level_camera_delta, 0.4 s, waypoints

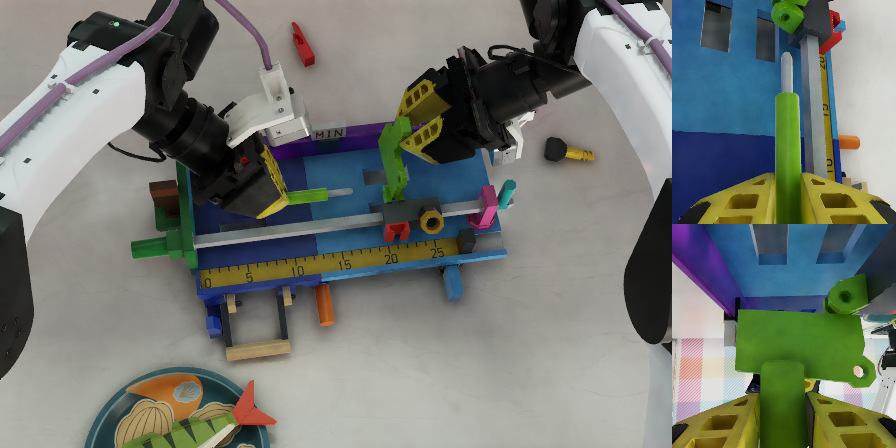R 101 718 421, -81 58 -13, 16 0 -99, 21. L -30 765 370, 69 69 -21, 14 -41 -90, 12. Camera 859, 4 91 41, 100 -4 0

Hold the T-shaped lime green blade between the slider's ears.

R502504507504500501479 L500500500500500500488
